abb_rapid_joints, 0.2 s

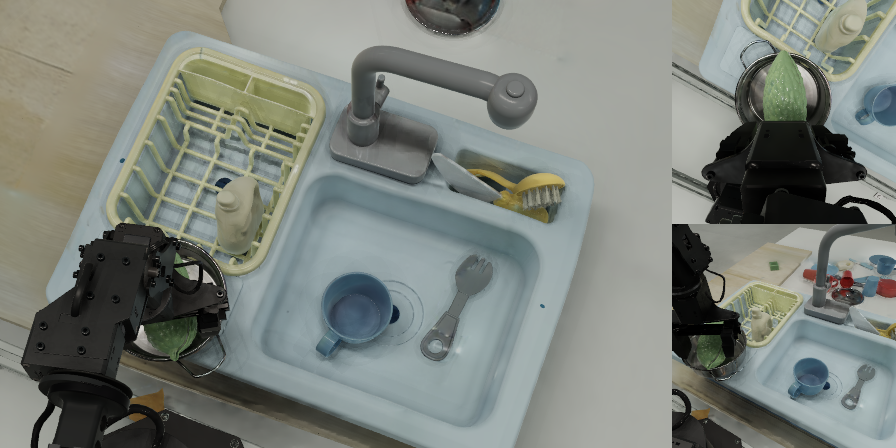R joints 13 -41 51 1 77 -17, 120 31 142, 3 2 -100, 50 -86 0, 51. Camera 5 -148 844, 31 12 -94, 35 -94 0
MoveAbsJ [13.4,-41.3,51.2,0.8,77.3,-17.5], vmax, fine, tool0;
g_MoveTo 51.2;

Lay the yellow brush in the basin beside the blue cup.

MoveAbsJ [9.2,-41.6,44.7,0.9,83.1,-20.7], vmax, fine, tool0;
g_MoveTo 52.0;
